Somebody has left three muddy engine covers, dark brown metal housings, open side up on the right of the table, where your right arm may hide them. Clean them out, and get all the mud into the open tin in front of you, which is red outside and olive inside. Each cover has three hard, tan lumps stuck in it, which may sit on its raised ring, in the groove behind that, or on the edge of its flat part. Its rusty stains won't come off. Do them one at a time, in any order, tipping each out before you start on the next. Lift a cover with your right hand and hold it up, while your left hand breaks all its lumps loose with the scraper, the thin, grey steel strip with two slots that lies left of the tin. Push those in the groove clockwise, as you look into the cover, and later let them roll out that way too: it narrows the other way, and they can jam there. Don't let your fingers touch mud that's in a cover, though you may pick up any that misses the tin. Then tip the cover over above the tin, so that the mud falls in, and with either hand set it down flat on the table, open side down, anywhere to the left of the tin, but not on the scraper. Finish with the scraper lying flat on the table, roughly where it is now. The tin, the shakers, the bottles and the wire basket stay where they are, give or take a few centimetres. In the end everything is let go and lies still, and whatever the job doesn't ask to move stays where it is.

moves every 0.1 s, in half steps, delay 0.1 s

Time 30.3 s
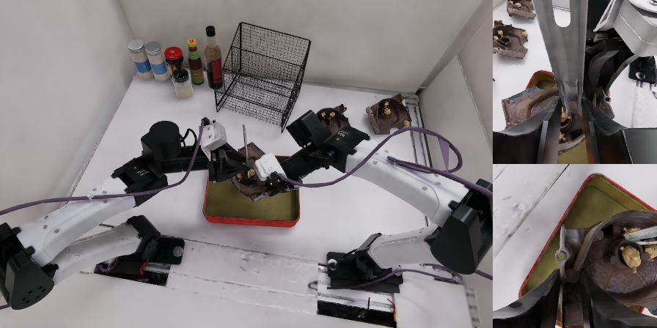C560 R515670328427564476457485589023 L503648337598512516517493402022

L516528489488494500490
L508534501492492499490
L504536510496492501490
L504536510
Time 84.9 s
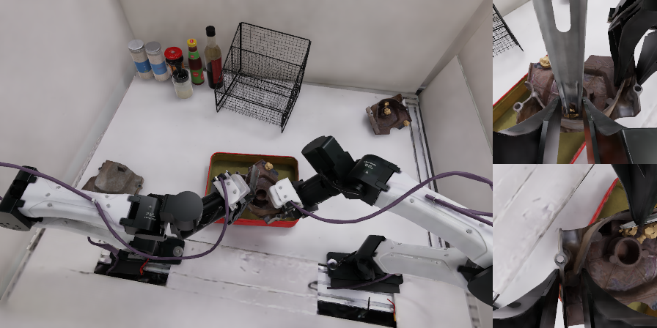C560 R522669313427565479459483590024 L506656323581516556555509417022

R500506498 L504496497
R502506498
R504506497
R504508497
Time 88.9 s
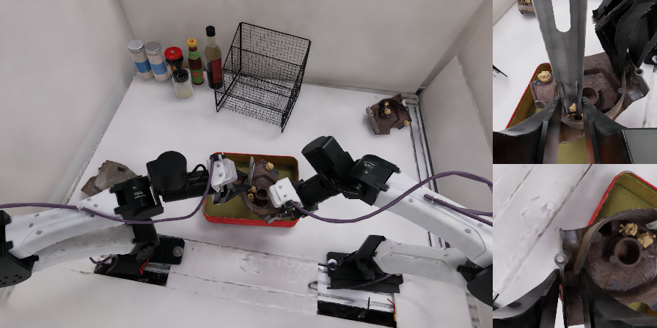C560 R523669314427565480460484590024 L504654328596517524522515404022

L506500499
L506502499
L504504499
L502508500
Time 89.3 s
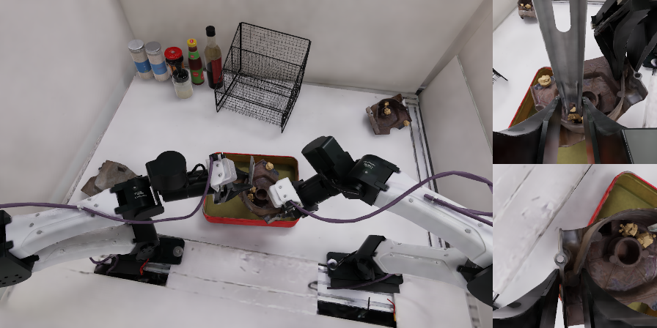C560 R523669314427565479460484590024 L505653328596515524521516404022

L500506498
hold
hold
hold
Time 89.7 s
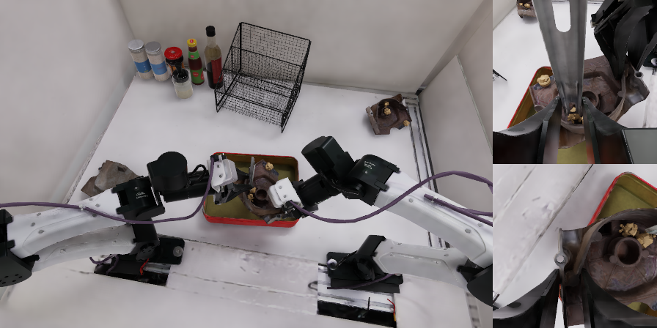C560 R522669314427565479460484590024 L505654328596515523521516403022

L501494504492500499490
L501484506484500499490
L505464507477502498490
L512442508473504496490
L530438511485518496490
L543450515498530498490
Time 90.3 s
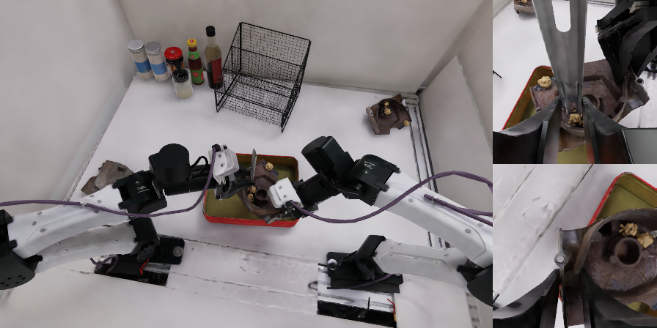C560 R522669314427565479460484590024 L506651330596516522521508403022

L552480520509540503490
L556488519516544501490
L546476510519542495490
L533468505522534488490
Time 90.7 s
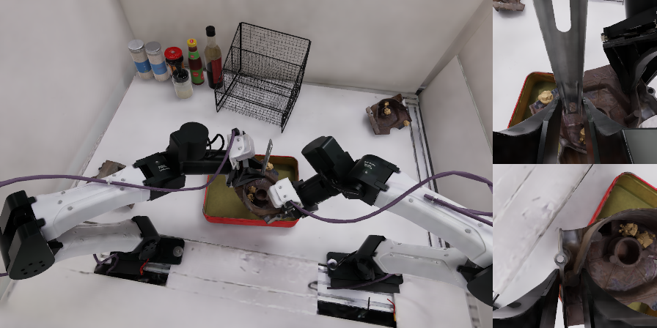C560 R522669314427565479460484590024 L513654335597524508507504400022

L523462504522526484490
L519472505518520487490
L516482510513514492490
L511484506511510494490
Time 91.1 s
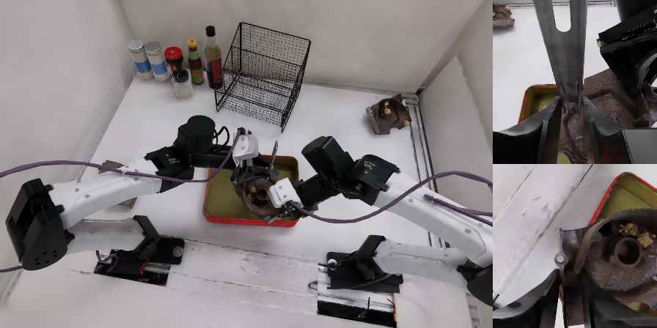C560 R522669314427565479460484590024 L517654336598520498496510401022

L507488505509506494490
L505488505507504495490
L503496506505504495490
L501506506
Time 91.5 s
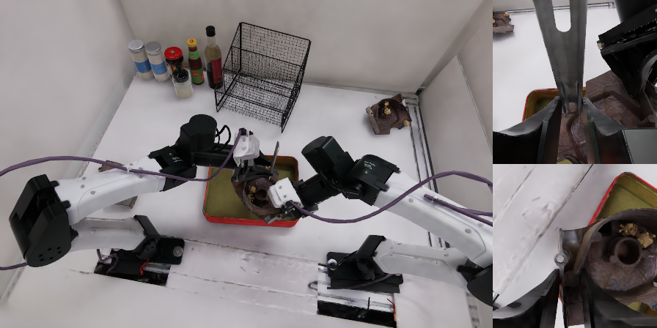C560 R522669314427565479460484590024 L518654337598518496493513401022

L499510504
L498508502
L498504500
hold
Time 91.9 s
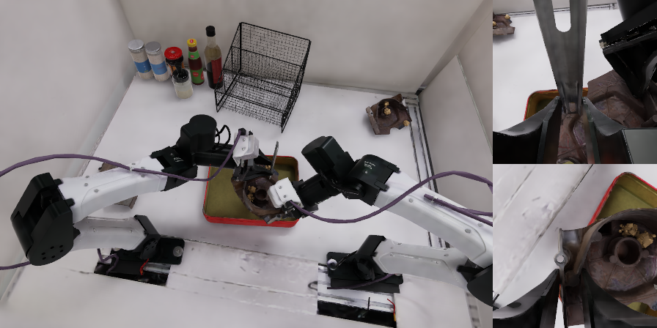C560 R522669314427565479460484590024 L518655337598517495493513401022

L498504500
L498504500
L498504500
L498504500
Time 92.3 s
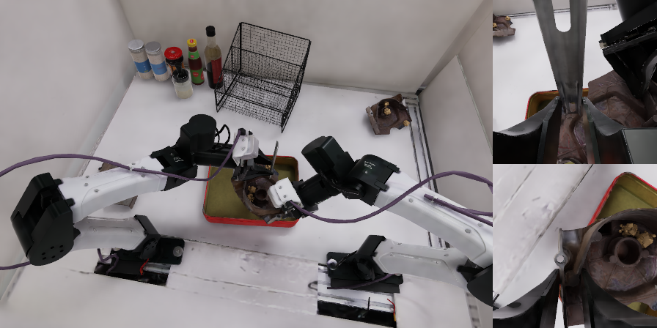C560 R522669314427565479460484590024 L518655338598517495493514401022

L498504500
L500504500
L500504500
L500504498
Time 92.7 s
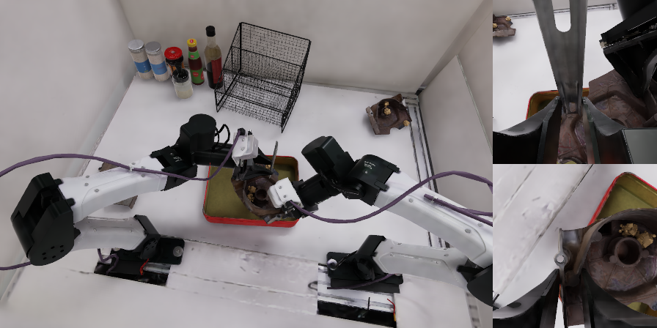C560 R522669314427565479460484590024 L518655338598517495492514401022

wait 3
L500504500
L503506504500504500490
L503506504
L503506504
L503498504
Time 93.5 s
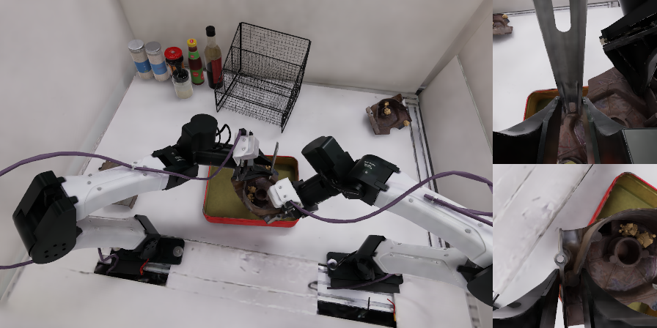C560 R522669314427565479460484590024 L518656338598518494491513401022

L502494502
L501492504
L501494504
L502494514
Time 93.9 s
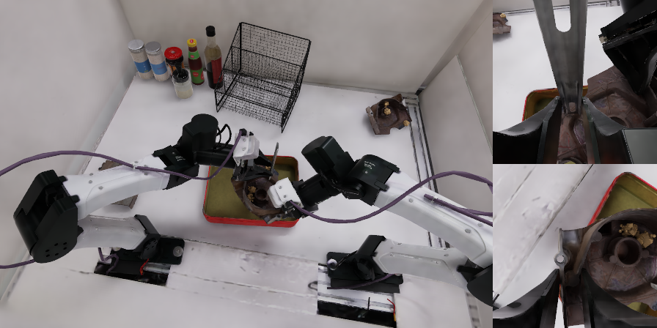C560 R522669314427565479460484590024 L518657338598518493491513401022

L504494524
L505492530
L505486532
L506484534
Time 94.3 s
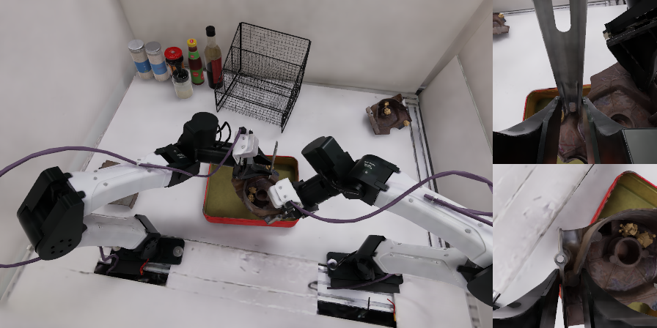C560 R523670313428566479460485590024 L518658339598518491488512401022

L506484535506496499490
R496498501 L504484534508492499490
R496496499 L504484538508490499490
R496496499 L503484542510490498490
